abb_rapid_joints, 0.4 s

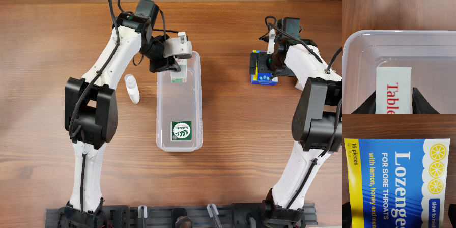R joints -6 125 88 -37 0 -2, 466 -301 29, 27 -3 -96, -9 -100 0, 94. L joints -19 135 117 -61 36 69, 444 2 108, -4 -61 -79, -100 2 3, 28. Camera 31 27 911, 30 0 -95, -2 -100 0
T_ROB_R: MoveAbsJ [-5.9,124.9,88.4,-37.3,0.0,-2.2], vmax, fine, tool0;
T_ROB_R: g_MoveTo 93.8;
T_ROB_L: MoveAbsJ [-18.9,134.6,116.8,-61.1,36.1,69.4], vmax, fine, tool0;
T_ROB_L: g_MoveTo 27.8;

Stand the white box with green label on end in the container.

T_ROB_R: MoveAbsJ [-5.9,124.9,86.8,-37.0,-0.5,-2.6], vmax, fine, tool0;
T_ROB_R: g_MoveTo 94.3;
T_ROB_L: MoveAbsJ [-19.1,135.2,117.0,-60.7,35.7,69.3], vmax, fine, tool0;
T_ROB_L: g_MoveTo 23.7;
